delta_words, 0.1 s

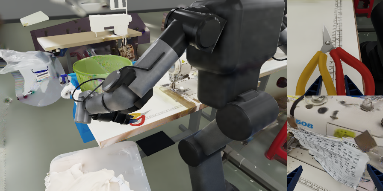R 523 400 1158, -67 60 44, 57 2 82, 101. L -48 596 790, 70 53 48, 57 0 -82, 31. Camera 620, 0 50 86, 100 0 0

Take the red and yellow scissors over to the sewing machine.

L right 2 up 11 near 1 tipaway 0 close 31
